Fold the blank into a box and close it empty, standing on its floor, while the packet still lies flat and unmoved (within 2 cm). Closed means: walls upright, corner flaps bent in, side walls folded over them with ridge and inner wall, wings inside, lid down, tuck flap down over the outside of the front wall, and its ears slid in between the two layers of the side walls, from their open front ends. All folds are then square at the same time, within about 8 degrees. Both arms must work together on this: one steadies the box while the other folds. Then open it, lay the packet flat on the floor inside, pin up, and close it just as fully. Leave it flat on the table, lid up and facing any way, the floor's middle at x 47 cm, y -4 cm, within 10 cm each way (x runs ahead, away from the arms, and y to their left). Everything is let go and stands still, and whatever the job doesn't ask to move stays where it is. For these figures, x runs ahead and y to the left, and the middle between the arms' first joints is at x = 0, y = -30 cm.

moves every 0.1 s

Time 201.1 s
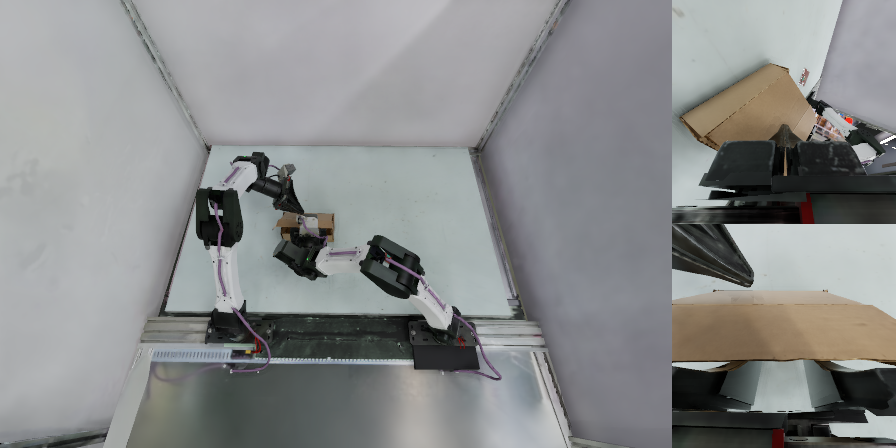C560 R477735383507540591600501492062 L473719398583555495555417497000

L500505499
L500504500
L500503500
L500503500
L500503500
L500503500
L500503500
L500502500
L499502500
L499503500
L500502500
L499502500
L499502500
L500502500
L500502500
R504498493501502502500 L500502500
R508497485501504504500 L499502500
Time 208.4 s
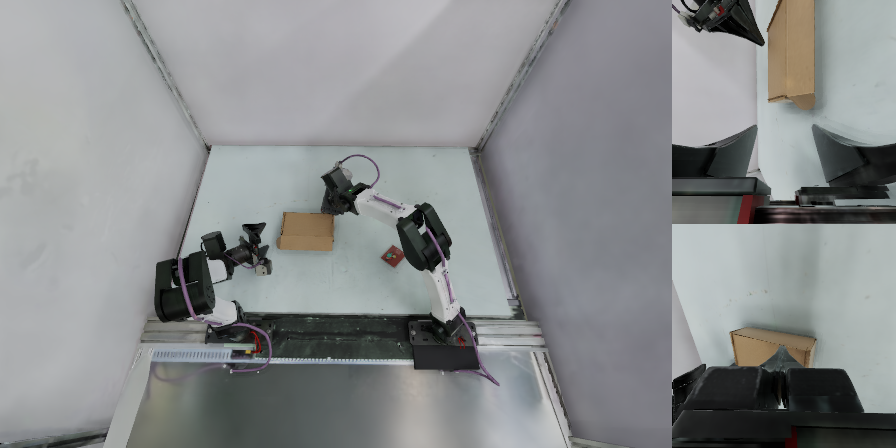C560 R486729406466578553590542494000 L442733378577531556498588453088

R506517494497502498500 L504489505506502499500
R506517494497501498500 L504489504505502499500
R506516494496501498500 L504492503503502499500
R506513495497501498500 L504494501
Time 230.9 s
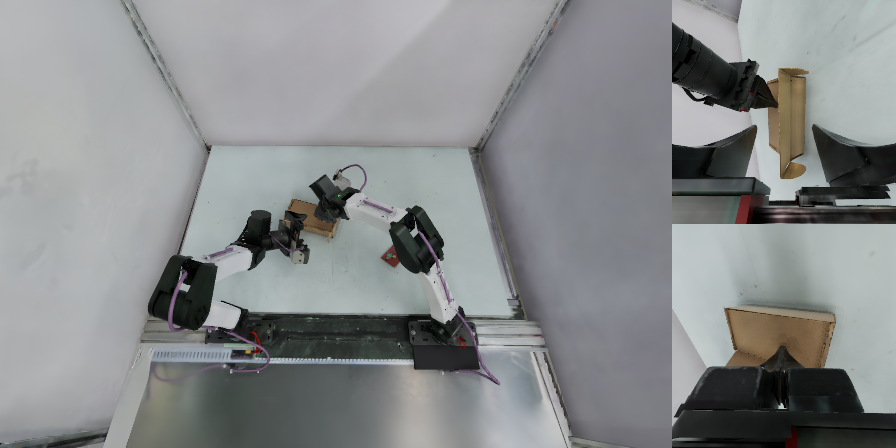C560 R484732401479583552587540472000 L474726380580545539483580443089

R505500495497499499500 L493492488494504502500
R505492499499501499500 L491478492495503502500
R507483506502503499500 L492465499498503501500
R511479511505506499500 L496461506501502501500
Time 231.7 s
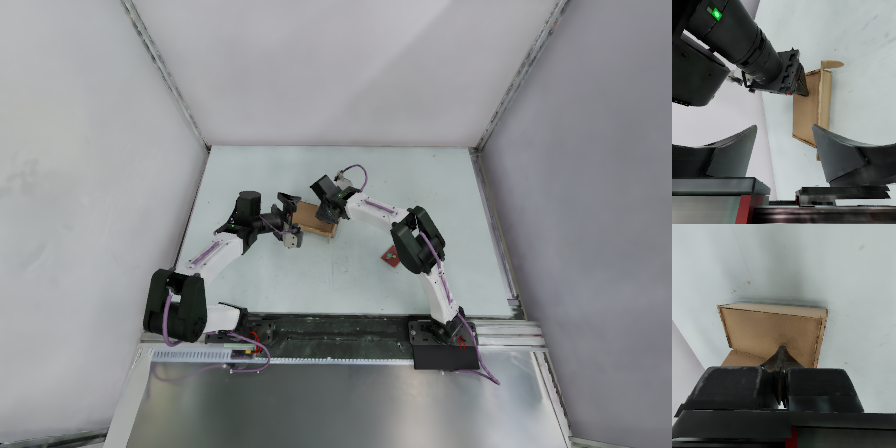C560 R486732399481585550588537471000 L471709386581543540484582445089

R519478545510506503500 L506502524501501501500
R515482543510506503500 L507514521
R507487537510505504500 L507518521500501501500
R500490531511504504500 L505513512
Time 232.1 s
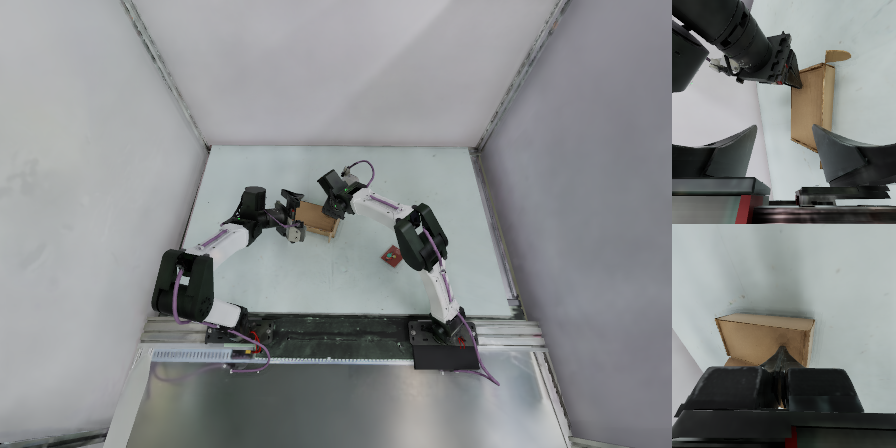C560 R491732404484585550588536468000 L472714392581545538483580442089

R498493529511503504500 L503505505
R500498526510503504500 L502496500504501501500
R503503522508504503500 L501495496504501501500
R504503521507504502500 L499499491503501501500
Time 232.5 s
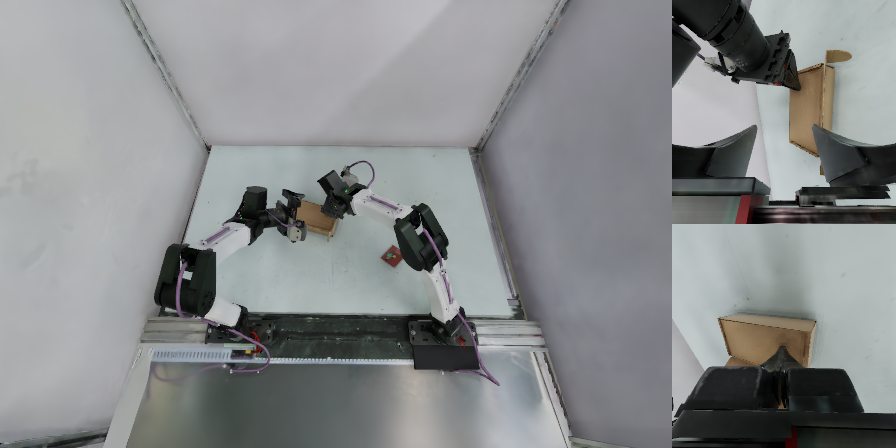C560 R490732405482583552587538470000 L473716394581545538483580442089

R505503519506504501500 L497502487504501501500
R506503519505504500500 L496509484503501501500
R506503519505504500500 L497514485503501501500
R506503519505504500500 L498515489503501501500
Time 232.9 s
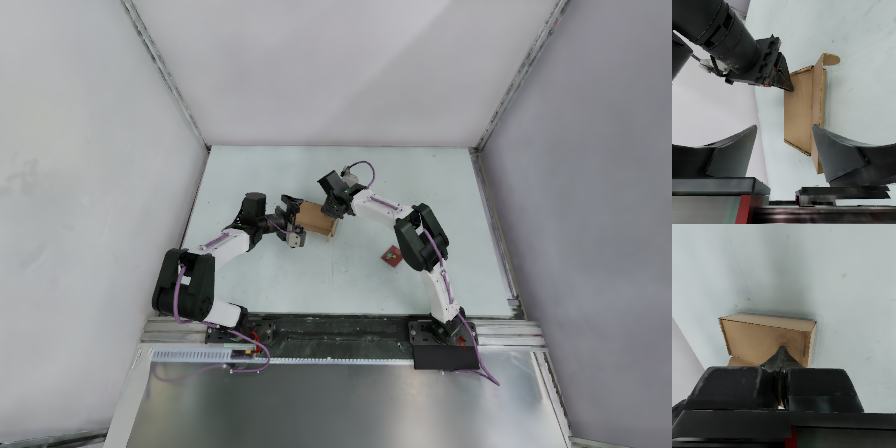C560 R490732405481583553587539470000 L472719390581544538483580443089

R506503519505504500500 L499515493503501501500
R506503518505504500500 L499509496503501501500
R506503519505504500500 L499510497
R506503518505504500500 L499514497
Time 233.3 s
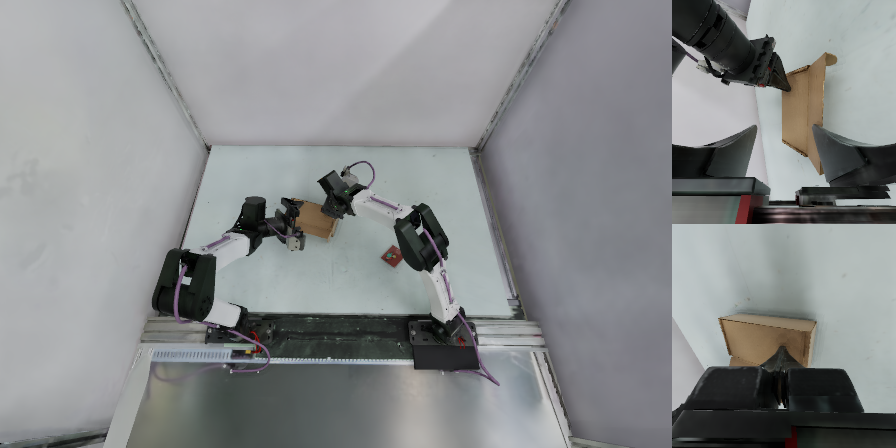C560 R490732405481583553587539470000 L472720389581543540484582445089

R506503518505504500500 L499515496
R506503519505504500500 L499517496
R506503519505504500500 L499515496499501501500
R506503518505504500500 L499514496
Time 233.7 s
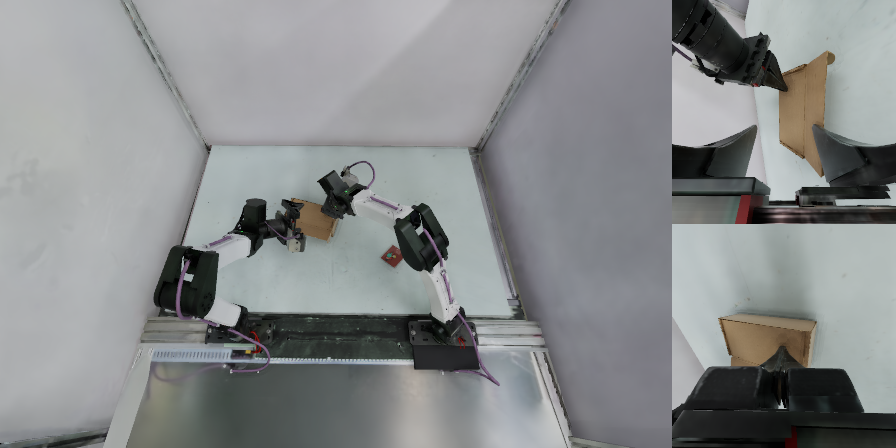C560 R490732405481583553587539470000 L472722389581543540484582445089

R506503519505504500500 L499515495
R506503519505504500500 L499515494498501502500
R506503519505504500500 L499515494498501502500
R506503519505504500500 L499513494498501502500
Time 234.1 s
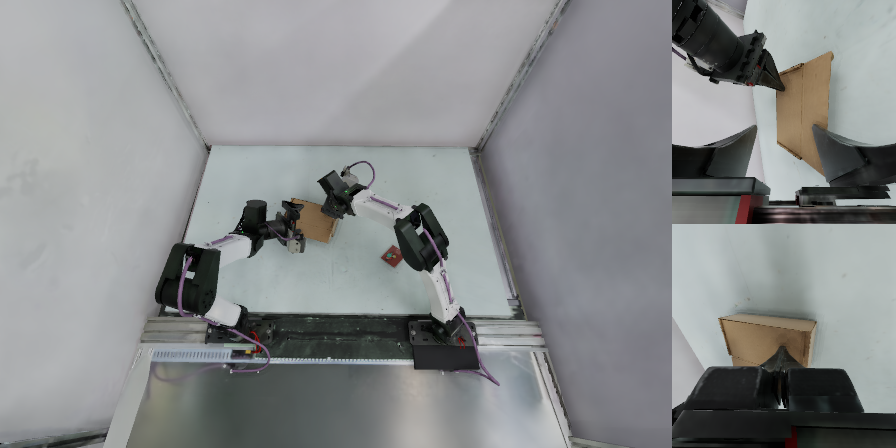C560 R490732405481583553587539470000 L472724389581543539484582445089

R506503519505504500500 L499512494498501502500
R506503518505504500500 L499510494
R506503518505504500500 L499510495
R506503519505504500500 L499510495
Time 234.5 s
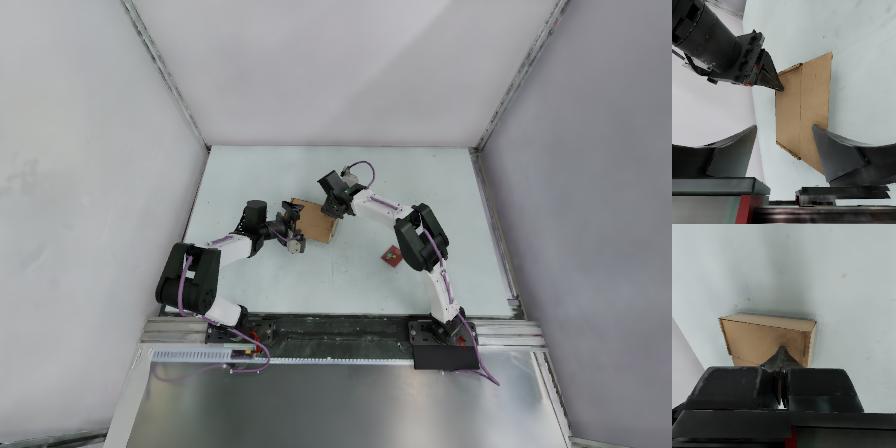C560 R490732405481583553587539470000 L472725389581543539483581444089

R506503519505504500500 L499509495
R506503519505504500500 L500507496
R506503518505504500500 L500503498
R506503519505504500500 L500502499
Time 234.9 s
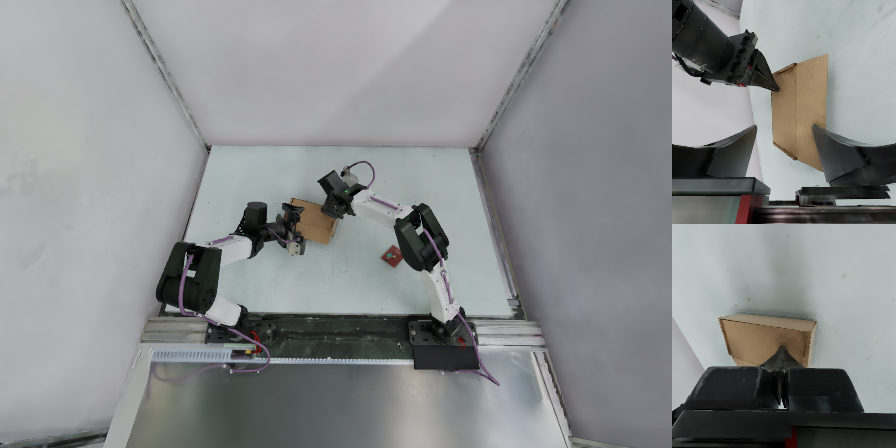C560 R490732405481583553587539470000 L471727388581544538482581444089

R506503519505504500500
R506503519505504500500 L500502499
R506503519505504500500
R506503518505504500500
R506503519505504500500
R506503519505504500500
R506503519505504500500
R506503519505504500500
R507500517504504500500
R508497515504504499500
R507491517504504500500
R506484519505504500500
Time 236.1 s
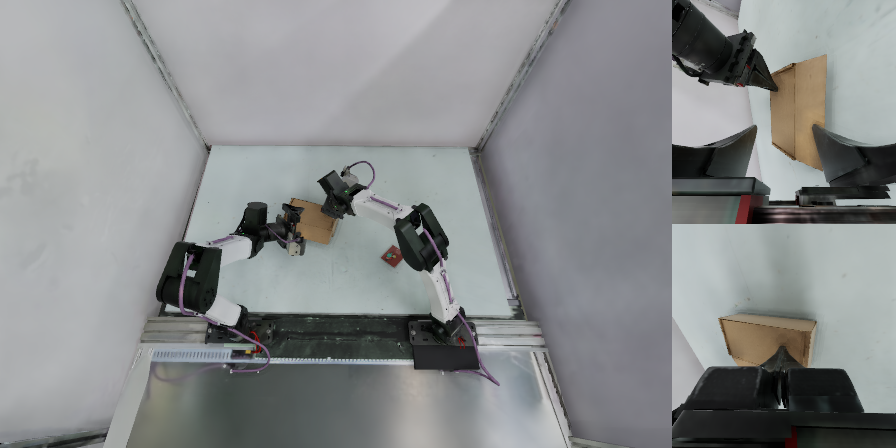C560 R490732405481583553587539470000 L471727388581545538482580443089

R506484519505504500500
R506485519505504500500
R504485521506504501500
R504485521507504502500
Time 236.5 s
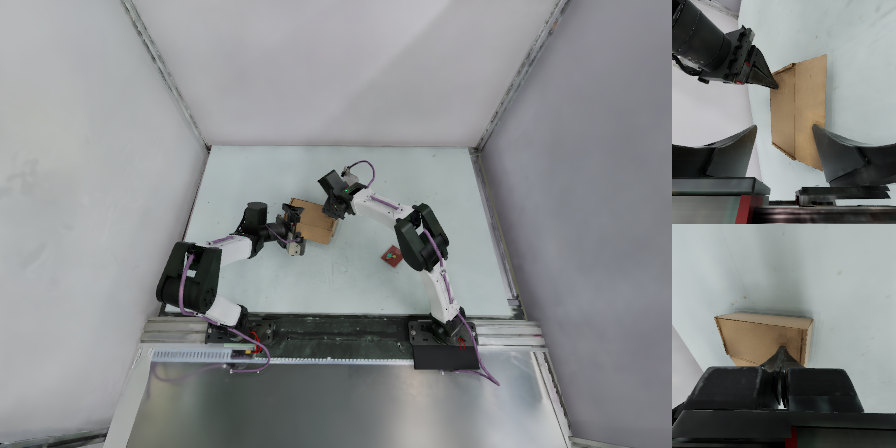C560 R491732404483584551588537469000 L471727388581545538482580443089

R502485522507504502500
R500486520507503503500
R497487516507502503500
R495493509505501502500
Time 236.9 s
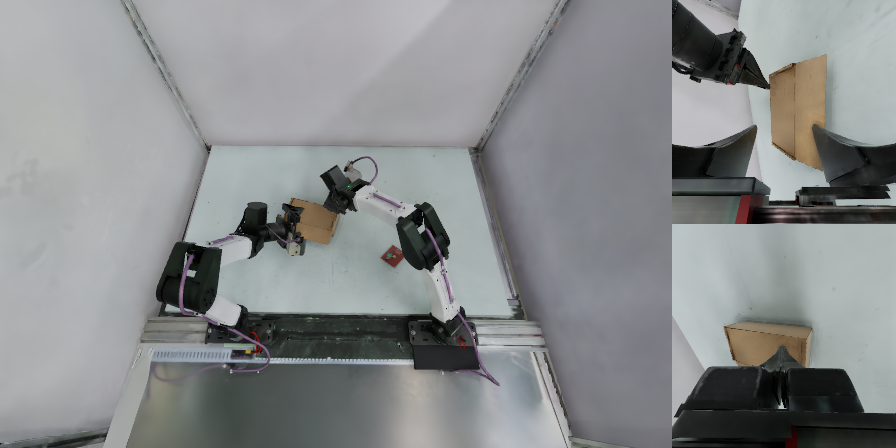C560 R493729409484582555586539468000 L471727388581545538482580443089

R496496504503500502500
R496498502
R497499500
R498500498
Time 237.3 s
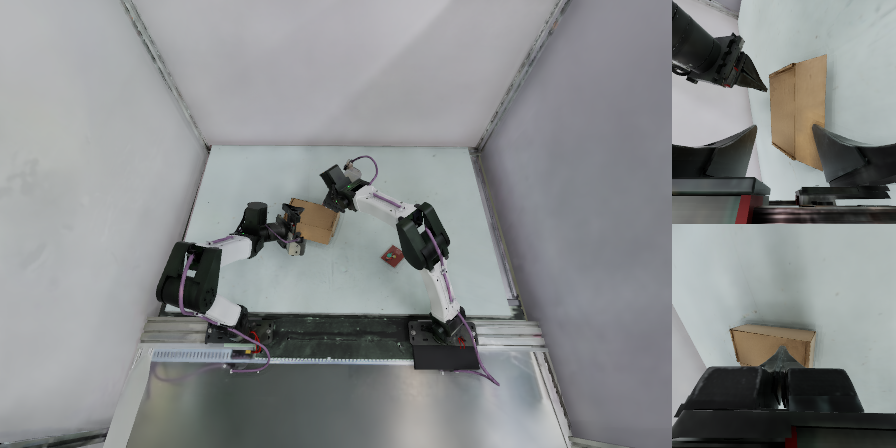C560 R492728410483580558586541468000 L471727388581545538482580443089

R499501497
R500501497
R500502498
R501502498
R500502498
R500502498
R500501497
R500502498
R501502498
R501502498
R501501498
R500501498
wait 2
R499502503
R497503507500499500500
R497507508
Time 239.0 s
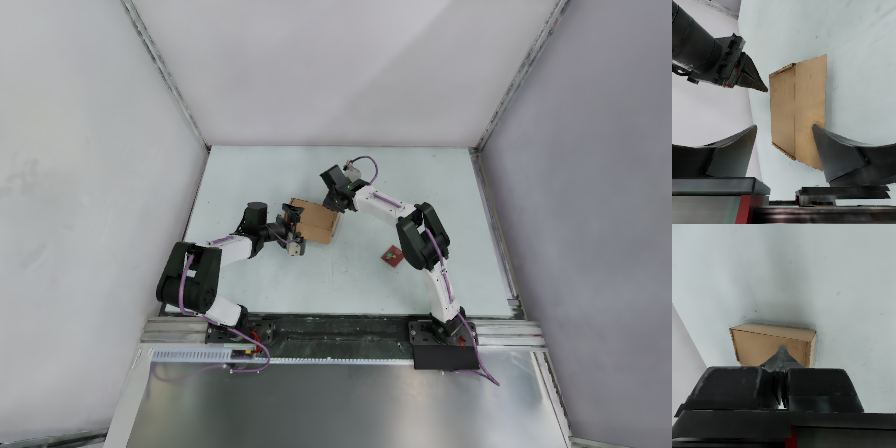C560 R492728410483580557586541469000 L471727388581545538482580443089

R495509508
R496508508
R496504508
R497503507
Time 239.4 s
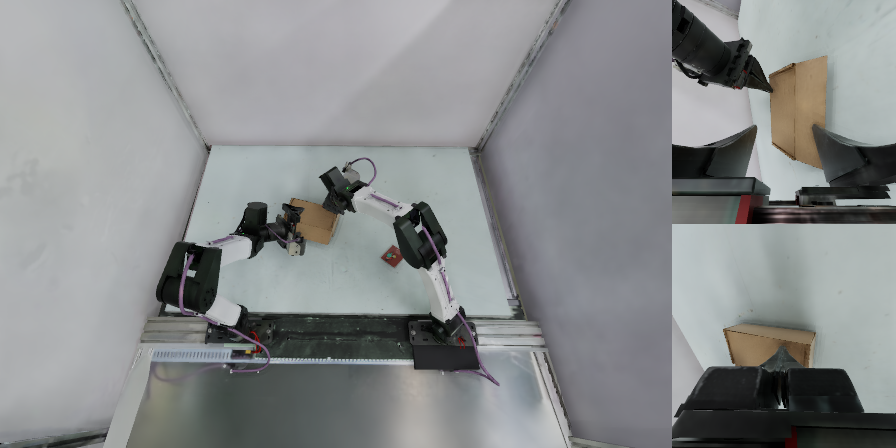C560 R491731410483581556586540469000 L471727388581545538482580443089

R499506504
R500507503 L500498501
R501507502 L501497502501499500500
R501506502 L501499502
